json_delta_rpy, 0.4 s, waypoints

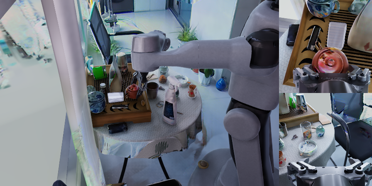R 296 -322 150, 77 23 -59, 28 -96 -1, 101. L 519 166 96, 23 30 -93, 80 -60 0, 89. Camera -102 963 867, 47 -64 -61, -81 -59 -1

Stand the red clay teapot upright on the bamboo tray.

{"left": {"position": {"x": 8.0, "y": -6.6, "z": -12.1}, "rotation": {"roll": 0.1, "pitch": 0.2, "yaw": 2.3}, "grip": 0.67}}
